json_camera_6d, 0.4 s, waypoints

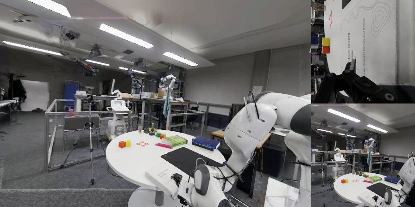R 110 494 699, -40 33 85, 24 94 -25, 85. Camera 548, 8 -99 -7
{"arm": {"position": [0.110, 0.494, 0.699], "rotation": [0.885, -0.106, 0.453, 0.242, 0.936, -0.254], "gripper": 0.085}}

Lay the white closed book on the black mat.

{"arm": {"position": [0.117, 0.441, 0.688], "rotation": [0.891, -0.079, 0.448, 0.177, 0.967, -0.182], "gripper": 0.053}}
